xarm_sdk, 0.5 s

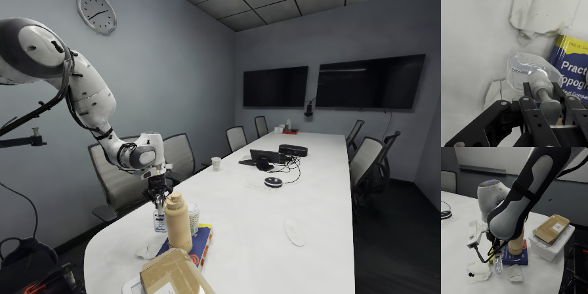R 562 111 173, 1 1 -100, 63 -78 0, 26. Camera 104 -516 653, 81 52 -27, 53 -85 -1
arm.set_servo_cartesian([562.4, 110.8, 173.4, 180.0, -0.6, 39.1])
arm.set_gripper_position(256)

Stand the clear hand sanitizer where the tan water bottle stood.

arm.set_servo_cartesian([586.6, 109.8, 308.4, 180.2, 0.0, 38.5])
arm.set_gripper_position(81)
